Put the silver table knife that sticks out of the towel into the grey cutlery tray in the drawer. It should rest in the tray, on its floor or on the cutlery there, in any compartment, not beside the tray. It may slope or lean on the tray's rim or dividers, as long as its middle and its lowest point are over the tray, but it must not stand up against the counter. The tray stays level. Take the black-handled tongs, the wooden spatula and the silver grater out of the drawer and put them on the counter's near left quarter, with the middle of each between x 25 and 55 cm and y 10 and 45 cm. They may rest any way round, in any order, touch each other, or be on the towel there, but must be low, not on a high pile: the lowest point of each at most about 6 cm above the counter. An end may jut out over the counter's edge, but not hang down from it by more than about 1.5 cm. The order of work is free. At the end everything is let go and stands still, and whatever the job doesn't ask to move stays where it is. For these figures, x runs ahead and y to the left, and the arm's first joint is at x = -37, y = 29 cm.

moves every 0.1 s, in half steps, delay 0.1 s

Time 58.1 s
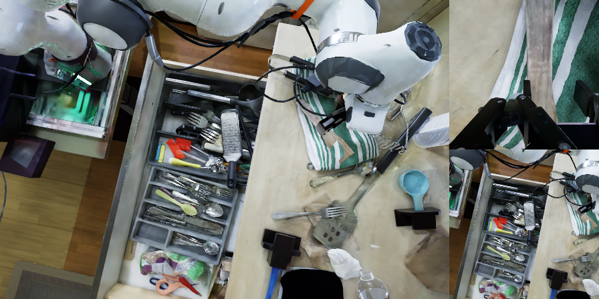C585 R573681282496598481584514553051e460602326

hold
R491472502
R484446502
R460418500500508493500
R436396497499514486500
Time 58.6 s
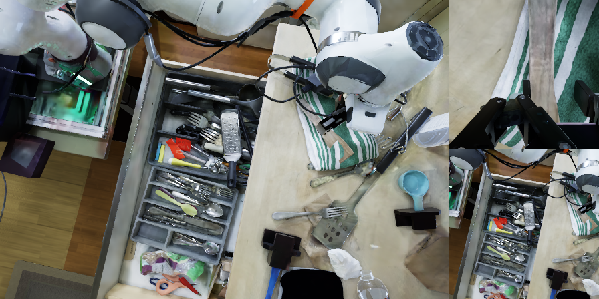C585 R572678281496598481584513552051e458598327

R408420490500518480500
R391452486502520479500
R376486487502522479500
R397502499501516484500
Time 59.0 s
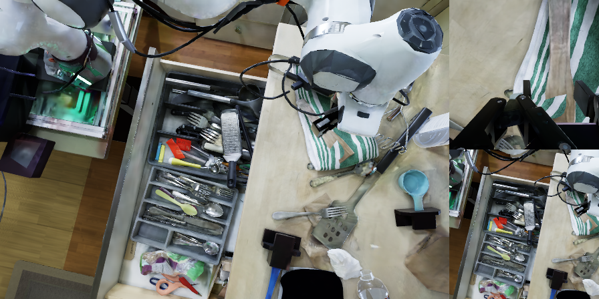C585 R564667276503598481589506546051e449584327

R397510501501516484500
R400508502501516482500
R393508496502518479500
R413500499501514482500
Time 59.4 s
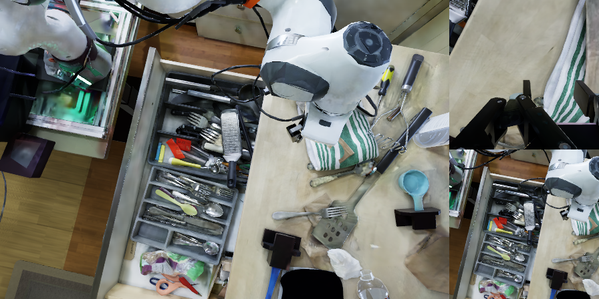C585 R551670273508598481592500539051e439573328

R410498499501514482500
R409498497502516479500
R399500495502518476500
R420498499503514480500
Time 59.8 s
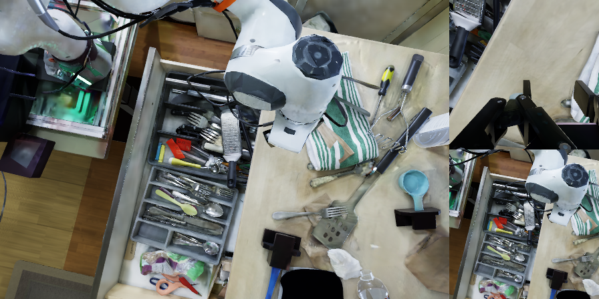C585 R540672270514597481594493533051e430566329

R416498500503514480500
R414496498503514480500
R404500494503516478500
R423496500501512482500
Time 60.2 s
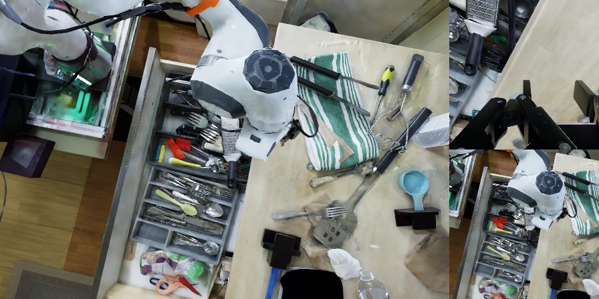C585 R529673266519596482596486525051e422562330

R419498498503512480500
R419500498502512479500
R408504490502514476500
R425502496501508482500
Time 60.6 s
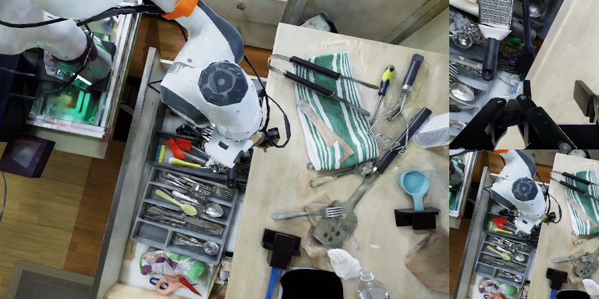C585 R519675263525595482596478518051e416559330

R428512496501508482495
R432522495500510480495
R427534489502512479500
R432554485502514479500
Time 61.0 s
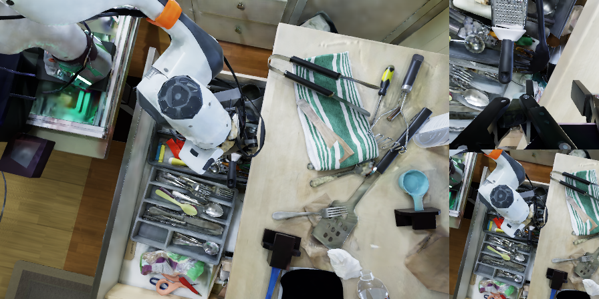C585 R509680261532593483595469511046e412558330

R445562486502514479500
R466548490498510484500
R476552488496508488500
R485538489494506492500
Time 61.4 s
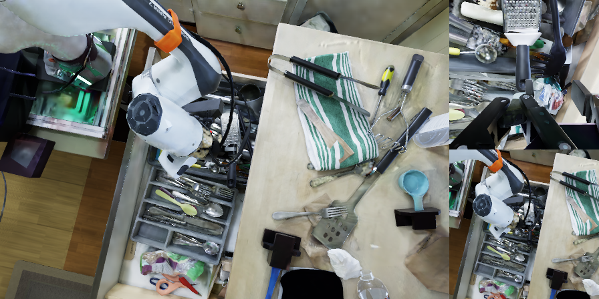C585 R502688259540590484592460503046e414559329

R491548484495506494500
R499552481495504496500
R503556478495504496500
R504554475494504499500
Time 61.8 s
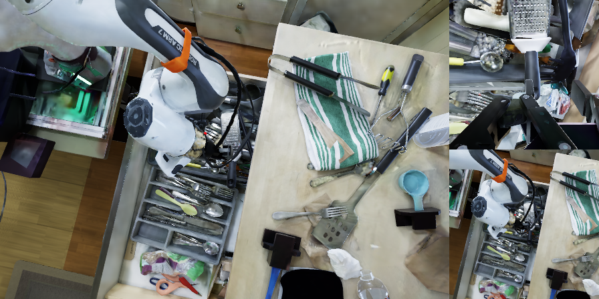C585 R501696260543589485590457501046e418561325

R504542475494504499500
R505534476493502500500
R505526479493502500500
R501522482492502503500
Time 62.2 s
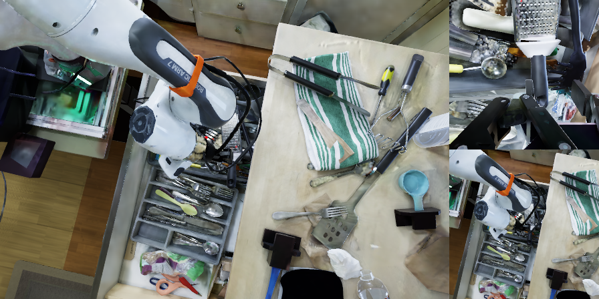C585 R502702259544588485589455500046e423564321

R499520481492502503500
R497520482492502503500
R495520484492502503500
R495518484494502505500
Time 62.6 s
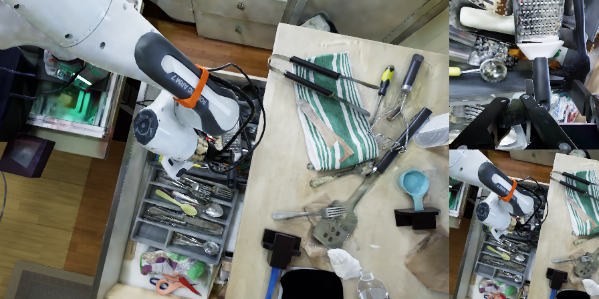C585 R502705258545588485589455501046e425566318

R494512485494502505500
R494506485494502505500
R492502486494502505500
R491500487492504503500
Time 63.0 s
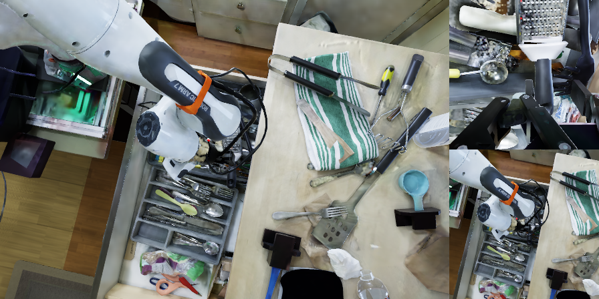C585 R503707258544588485589455501046e426567317

R491498487492504503500
R491500487494502505500
R493500490495502504500
R495500494
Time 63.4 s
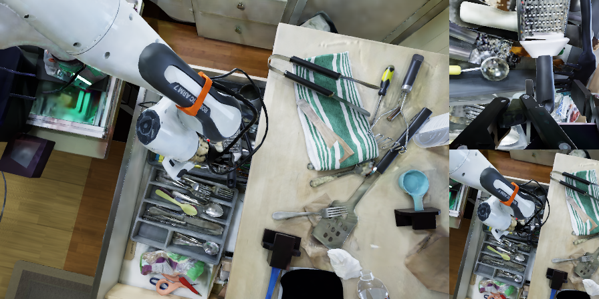C585 R502707257543588482590456501046e426568317

R498500497
hold
hold
hold
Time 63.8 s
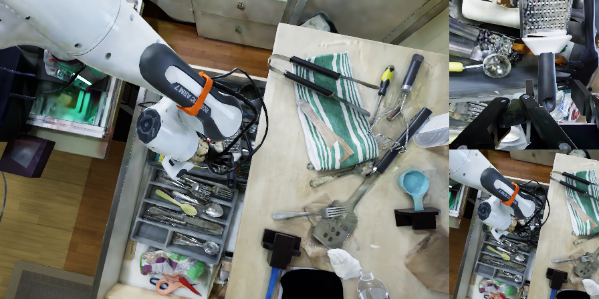C585 R502707256543588481590456501046e427569316

R510516497
R521534495
R527548493500498500500
R529554489
R526550488
R523540488
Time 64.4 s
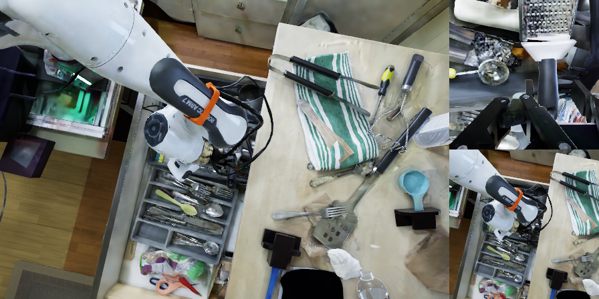C585 R505713256543589483590457502046e431572313

R520532490
R517524490
R514518492
R511512495
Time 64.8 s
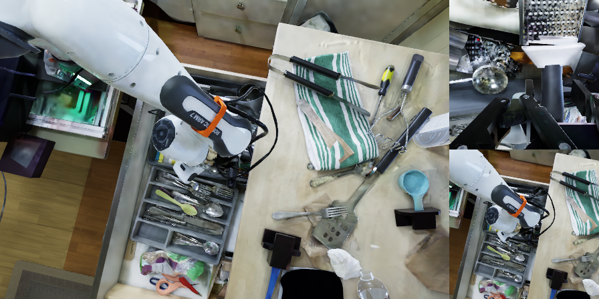C585 R507718255543589483590457502046e434576310

R511512495
R511512495
R509512496
R506510495
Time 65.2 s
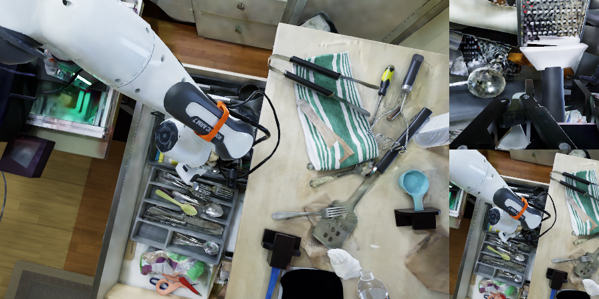C585 R509720254543589483590456502046e435578309

R505506496
hold
hold
hold
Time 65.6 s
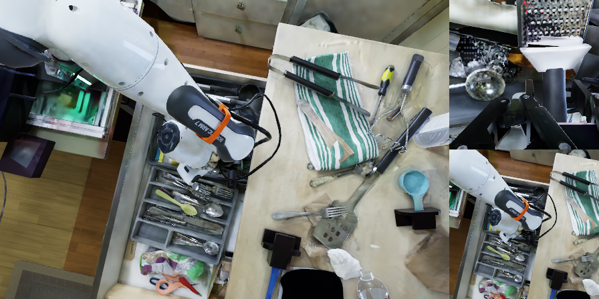C585 R509721254543589483590456502046e436579309

hold
hold
R501498502500500500460
R500498500500498500460
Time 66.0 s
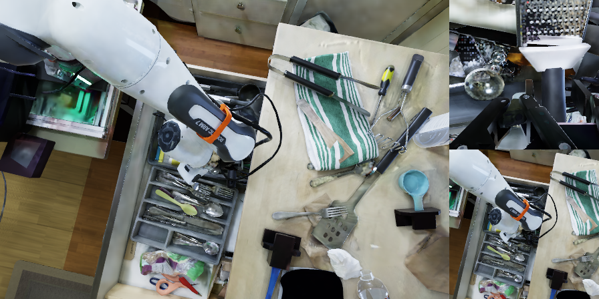C585 R509721254543588482590457502043e437579309

R497498500500500500460
R497498500500500500467
R498498501500500500473
R498498501500498500473
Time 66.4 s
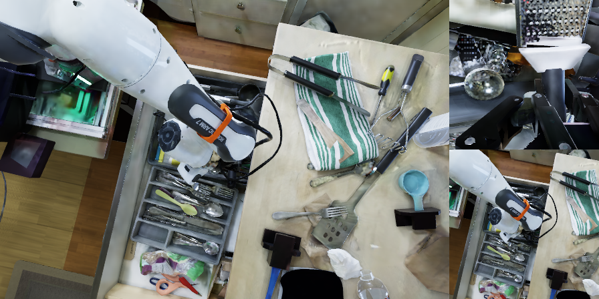C585 R509721253543588482590457502026e437579310

R498498501500498500473
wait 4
R497478502
R492458503
R487420509
R482386516501504502490
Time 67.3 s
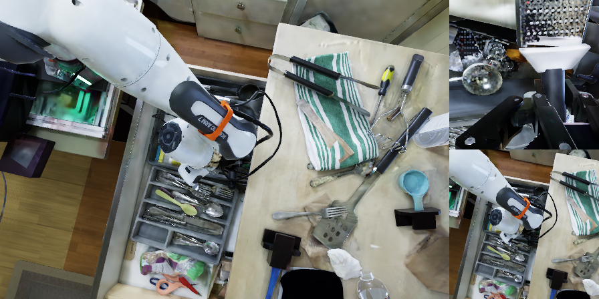C585 R510718252542589482591458504026e435577312

R482364526501504504490
R479380535
R481380551502502506490
R479412553505502506490
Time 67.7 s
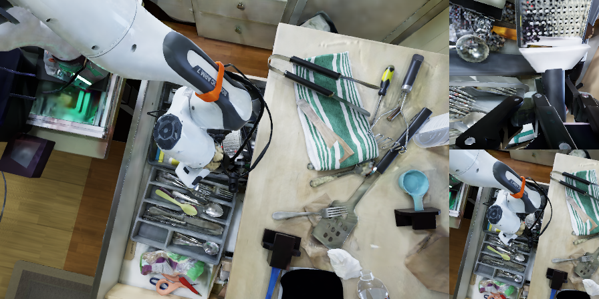C585 R510701252540589478592460506026e429568320

R478408551504502509490
R479428545506504508490
R480416544506504508490
R481428541505504506490
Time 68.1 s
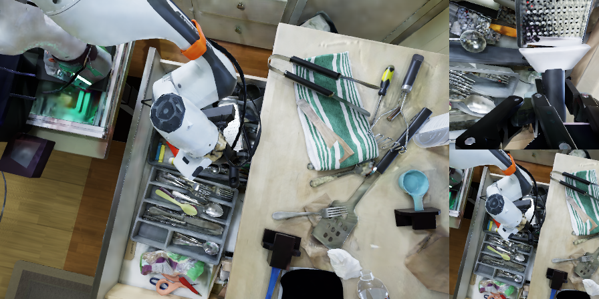C585 R509689256536590476593465508026e421562329

R481418541505502506490
R482410543504502509490
R483430535505502506490
R485452526507504502490
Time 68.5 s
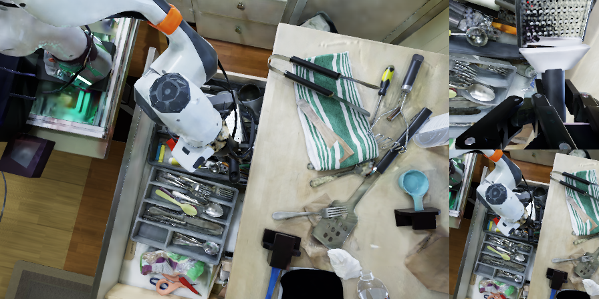C585 R509678259532591475595469510026e413558332

R484478519506504501490
R486492515506504501490
R491498514504504502490
R494496512504504502490
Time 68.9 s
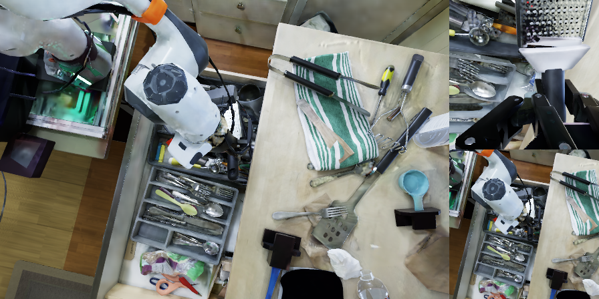C585 R507676260532592476595469508026e408556333

R495494511
R496492505
R497494502
R498496501
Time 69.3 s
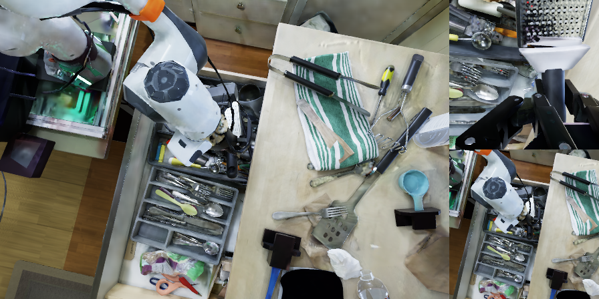C585 R507675261531592477595470507026e407556333

hold
hold
hold
hold
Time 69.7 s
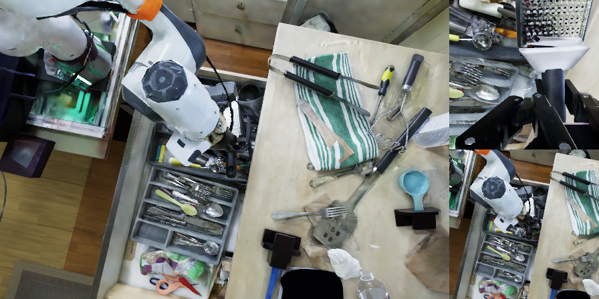C585 R507675262531592477595470506026e407556333

R528498502500496503490
R554492503498494504490
R582488504495492506490
R602488500494492509490
R606494496493492510490
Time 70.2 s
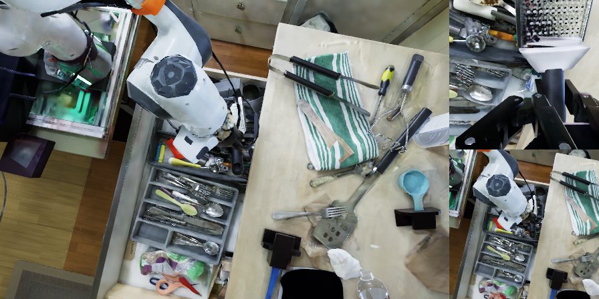C585 R513672264531593478595471510026e409556333

R611498493491492512490
R616502492491494512490
R618502492492494513490
R621512493492492513490
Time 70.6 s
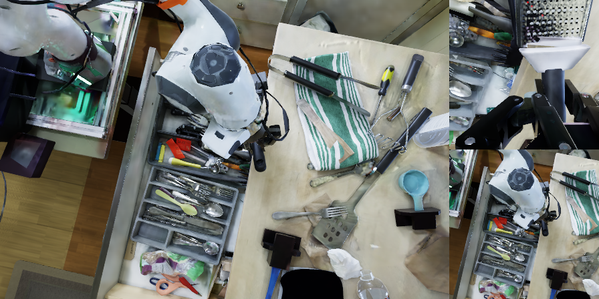C585 R527669266527593476596476515026e418559335

R623520492492492513490
R617528494491492512490
R591530493494496509490
R574546493498496507490
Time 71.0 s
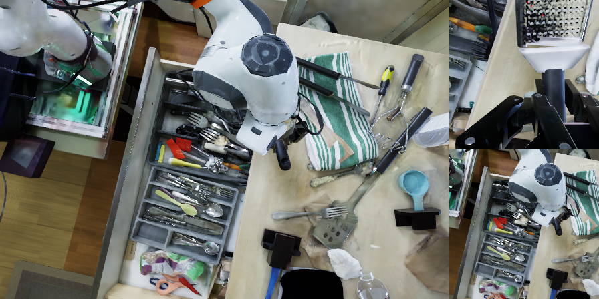C585 R540669266523593473596482520026e428564336

R557554493499498506490
R548558495501498504490
R544558495
R540552498501498502490
